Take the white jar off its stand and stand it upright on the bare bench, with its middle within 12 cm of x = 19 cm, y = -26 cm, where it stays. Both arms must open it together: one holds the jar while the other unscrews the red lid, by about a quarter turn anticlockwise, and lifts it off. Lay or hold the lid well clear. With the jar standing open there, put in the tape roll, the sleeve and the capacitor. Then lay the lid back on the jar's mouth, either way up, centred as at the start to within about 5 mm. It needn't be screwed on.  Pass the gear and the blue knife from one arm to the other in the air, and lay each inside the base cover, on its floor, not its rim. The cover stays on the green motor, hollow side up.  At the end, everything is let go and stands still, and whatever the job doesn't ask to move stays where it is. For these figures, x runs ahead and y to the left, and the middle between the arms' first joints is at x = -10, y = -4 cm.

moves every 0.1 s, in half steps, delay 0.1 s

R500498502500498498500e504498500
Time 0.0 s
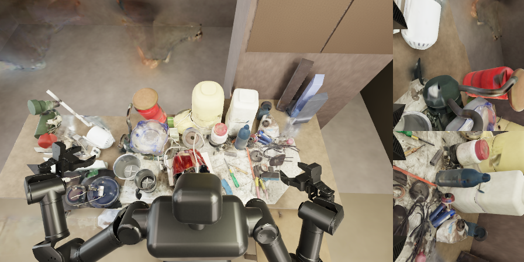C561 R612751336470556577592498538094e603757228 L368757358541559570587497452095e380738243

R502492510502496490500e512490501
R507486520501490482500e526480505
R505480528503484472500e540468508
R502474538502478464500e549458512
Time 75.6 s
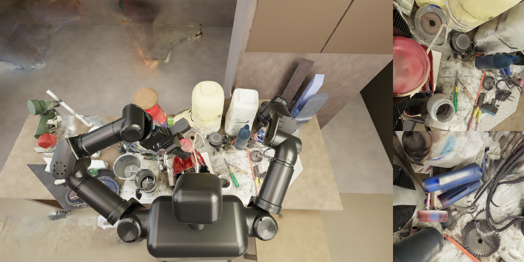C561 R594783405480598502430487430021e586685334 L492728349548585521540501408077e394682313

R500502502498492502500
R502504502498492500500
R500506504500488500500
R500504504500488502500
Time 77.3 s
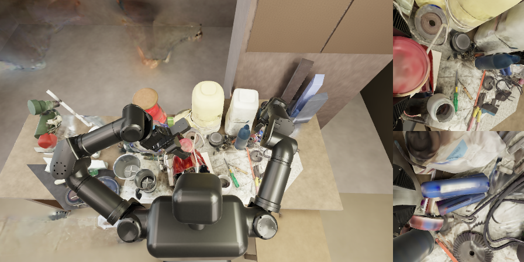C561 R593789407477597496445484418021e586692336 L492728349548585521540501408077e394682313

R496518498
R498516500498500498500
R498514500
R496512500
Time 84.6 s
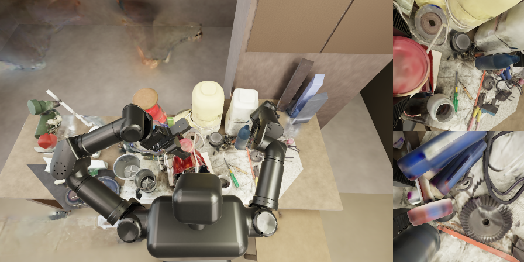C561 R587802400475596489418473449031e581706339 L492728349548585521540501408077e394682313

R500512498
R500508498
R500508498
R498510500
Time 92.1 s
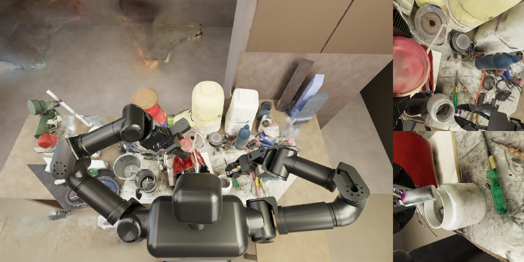C561 R540767329434574487514495401023e630682281 L492728349548585521540501408077e394682313

R470486465506484506490e506512492
R489494486502494502490e502506498
hold
hold
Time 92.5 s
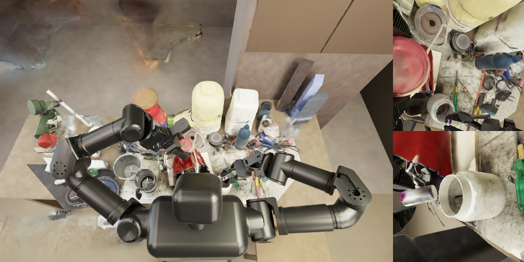C561 R534765322432572484523500403023e631685279 L492728349548585521540501408077e394682313

hold
hold
R500514500
R498526500
R498530500
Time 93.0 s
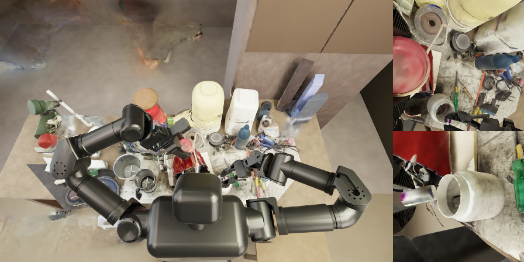C561 R534767322432572484524500403023e632686279 L492728349548585521540501408077e394682313

R500528502
R500530502
R500530502
R500528500
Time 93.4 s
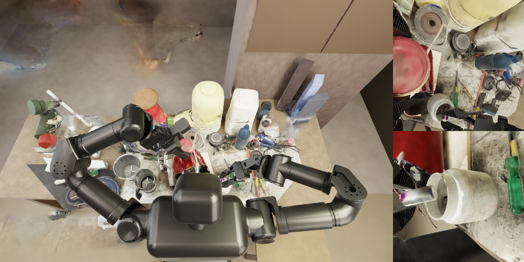C561 R534773322432572484524500403023e632690282 L492728349548585521540501408077e394682313

R500528502
R500528502
R500518500
R500518500
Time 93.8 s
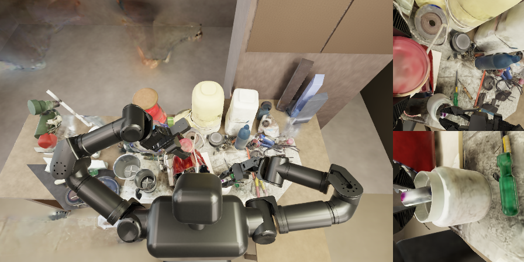C561 R534778322433572483523500403023e633693284 L492728349548585521540501408077e394682313

R500522502
R502520500
R502510500500500500514
R500502502500500500505
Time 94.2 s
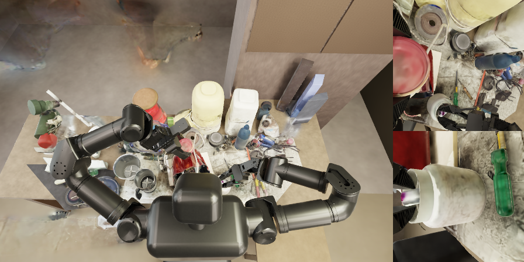C561 R534781322432572483523500403024e632695285 L492728349548585521540501408077e394682313

hold
hold
hold
hold
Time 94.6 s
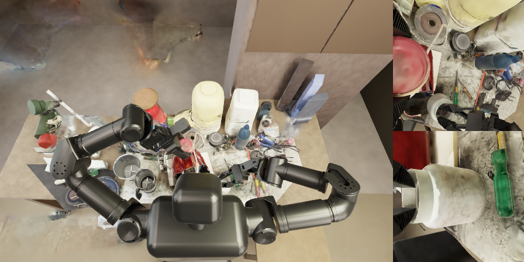C561 R534781322432572483523500403028e632695285 L492728349548585521540501408077e394682313

R502488500
R502476500
R498470500
R498470500
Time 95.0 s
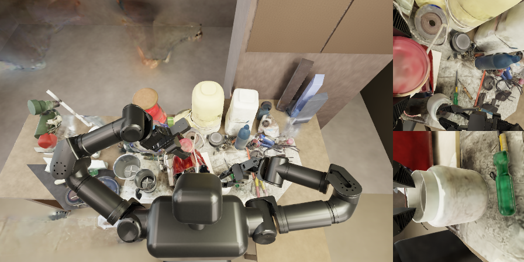C561 R534779323432572483523499403028e633694284 L492728349548585521540501408077e394682313

R500480500
R500482500502500500504
R500476498
R500476498
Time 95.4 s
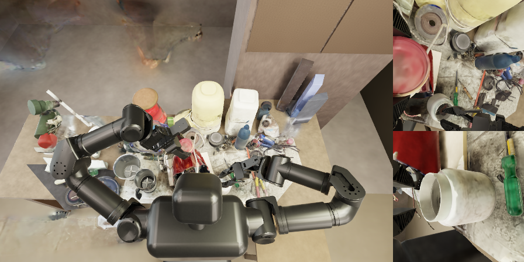C561 R534774323432572484523500403030e633692282 L492728349548585521540501408077e394682313

R502490500
hold
hold
hold
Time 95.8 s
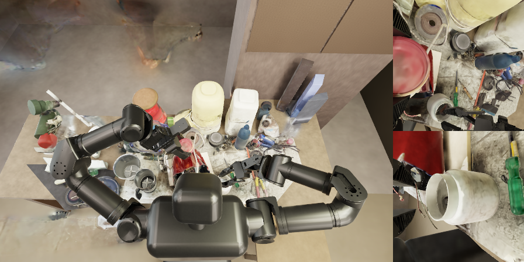C561 R534772323432572484523500403031e632690281 L492728349548585521540501408077e394682313

hold
R508504506498500496500e498498504
R527514525498504490500e496494508
R556526551497512484500e495486514
R586536574495518476500e491480520
R610538591492522468500e485478531
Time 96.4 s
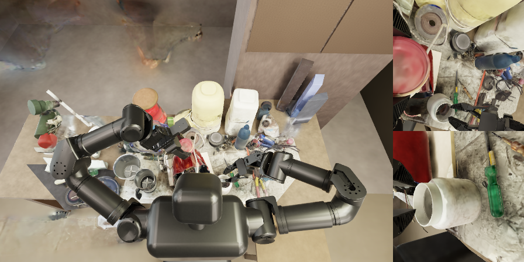C561 R542775329438577486518496402031e631688284 L492728349548585521540501408077e394682313

R623534602490526466500e482478541
R631528608490528466500e478480549
R633520610490530466500e475484555
R625510610488532469500e471490561
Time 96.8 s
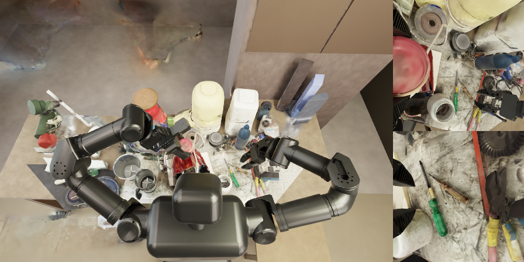C561 R568782350456589489498487401031e627684292 L492728349548585521540501408077e394682313

R611502607489532471500e467498568
R593498602491532476500e465506570
R570496593491530482500e463514568
R550498582489530488500e463522566
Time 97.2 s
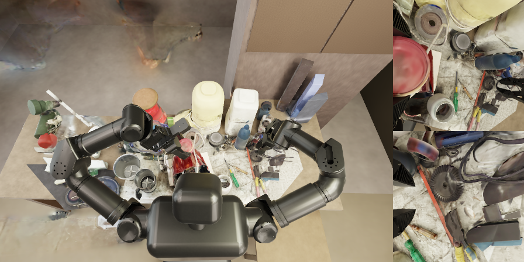C561 R590782371472596490473482406031e621684305 L492728349548585521540501408077e394682313

R531500571490528492500e465528562
R517504559492526496500e466532552
R506508548492522500500e470530543
R500508534492518502500e476528535
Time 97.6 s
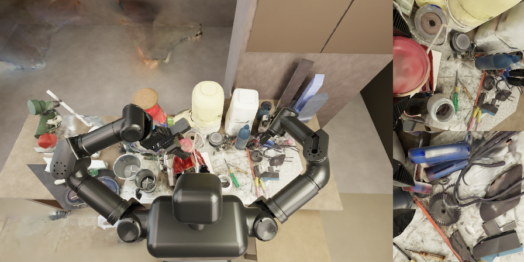C561 R596782384475596488454477414031e614689317 L492728349548585521540501408077e394682313

R497508522496514502500e483522525
R497506514498508502500e491514512
R498504506e494508506
hold
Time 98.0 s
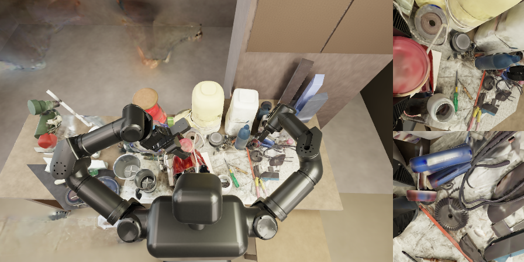C561 R596783388473595487448474419031e611692321 L492728349548585521540501408077e394682313

hold
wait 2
R496512498500502498500
R494524498500504498500
R492520496
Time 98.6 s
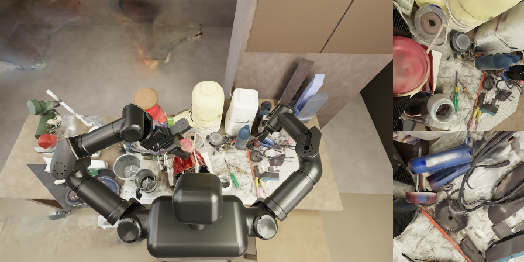C561 R596784389473596488446475420031e610693322 L492728349548585521540501408077e394682313

R494520496500502500500
R492524498
R494522496500502500500
R494522496
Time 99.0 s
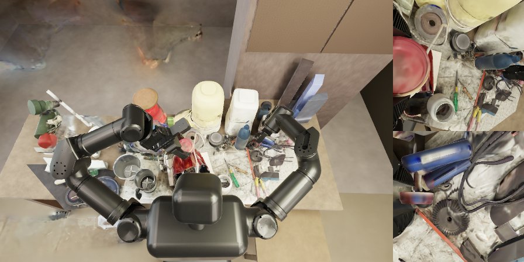C561 R594789388473596488445475420031e610695322 L492728349548585521540501408077e394682313

R492524496
R492522494
R494510496500498502476
R496502498500498502476
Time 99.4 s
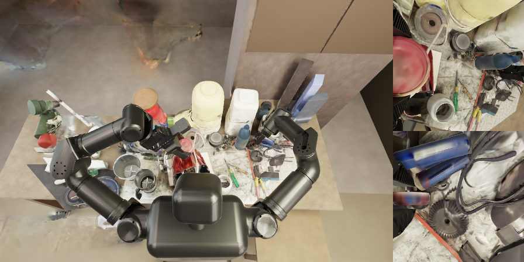C561 R593793388473596489444475421028e610697323 L492728349548585521540501408077e394682313

R500500500500500500483
R500500500500500500489
R500500500500500500489
R500500500500500500489
R498498508502504502490
R495494514502508504490
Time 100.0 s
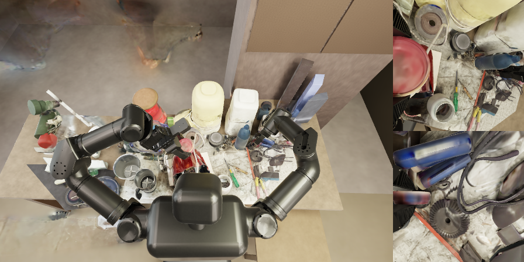C561 R593793388473596489445475421019e610697323 L492728349548585521540501408077e394682313

R493494520502508504490
R491496524502508504490
R491496524504508504490
R493496522504508504490
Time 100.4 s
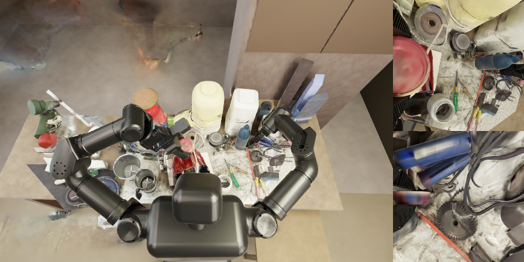C561 R592793391470595491441474424019e609698324 L492728349548585521540501408077e394682313

R493496522504508504490
R491496524502508504490
R493496516502506502514
R496496508502502502510
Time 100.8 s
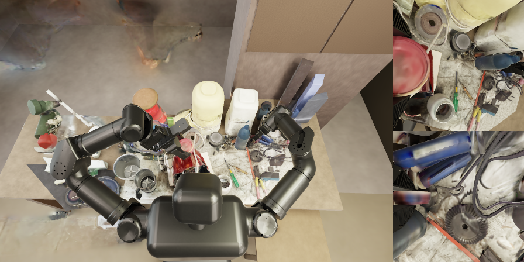C561 R591793395467594494437474427020e607699326 L492728349548585521540501408077e394682313

R498496502500500502507
hold
hold
hold
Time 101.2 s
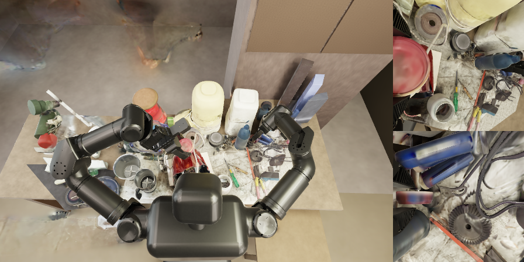C561 R590792395466594495437473427028e607699326 L492728349548585521540501408077e394682313

hold
R504488502
R508478502
R512470503
R512474501
R516478495502500500533
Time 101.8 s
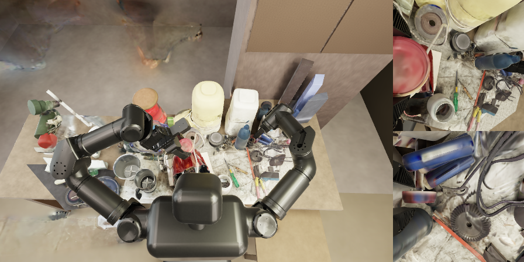C561 R591788396466594495437473427028e607698325 L492728349548585521540501408077e394682313

R520482489500500500533
R521482487500502500524
R519480487500500498508
R518484491
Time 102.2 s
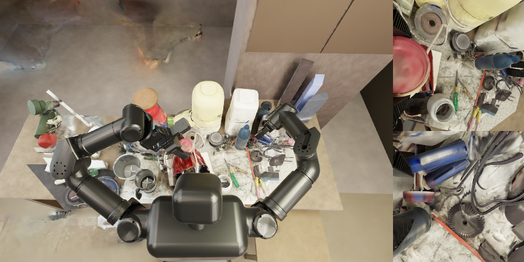C561 R595784394466594495437474427059e610696323 L492728349548585521540501408077e394682313

R508492496
R504498498
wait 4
R504500496500498498500e504498496
R512508491502488490500e504494494
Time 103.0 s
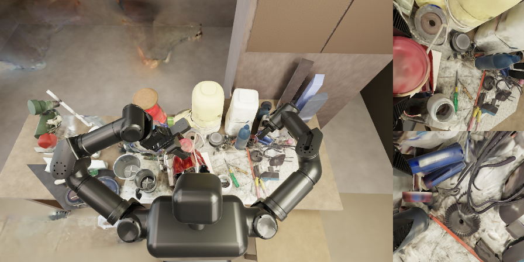C561 R597783393467594495437474427060e611694321 L492728349548585521540501408077e394682313

R521516483503476480500e506488492
R527520477505464472500e507482488
R529522473504454466500e509478486
R525522469506444464500e509476484
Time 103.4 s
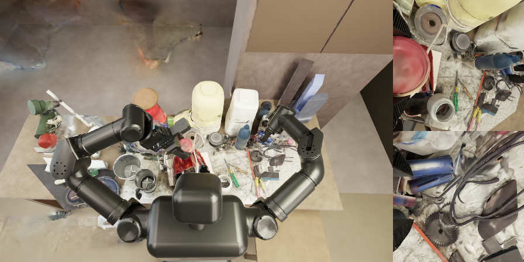C561 R602786390486599493450487414060e612692320 L492728349548585521540501408077e394682313

R516522467506438466500e511474479
R506520464504434468500e511474477
R492520460505432472500e511476477
R478520457503432480500e511476477
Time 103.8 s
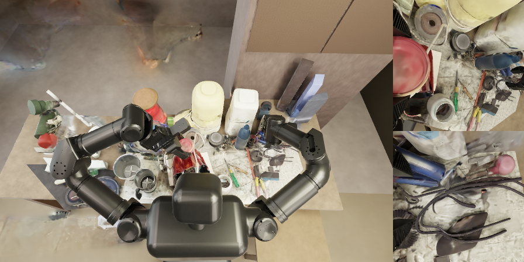C561 R606790384514599499493500400060e614687316 L492728349548585521540501408077e394682313

R466520454501436486500e511480477
R462518454502444490500e509482480
R460516454500454494500e507486484
R466510464498466496500e505490488
